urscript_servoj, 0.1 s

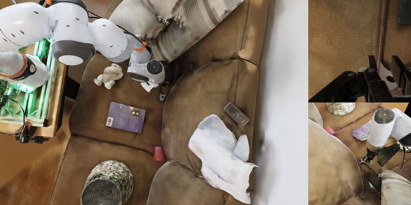R joints 13 70 -5 -94 17 168 82, 606 64 214, 8 1 -100, 100 4 8, 24. Camera 612 -225 1406, -2 15 -99, 100 10 0
servoj([0.2186, 1.2212, -0.0809, -1.6384, 0.2978, 2.9340, 1.4268])
rq_move(185)

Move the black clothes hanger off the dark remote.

servoj([0.2107, 1.2659, -0.0840, -1.5885, 0.3233, 2.9512, 1.4037])
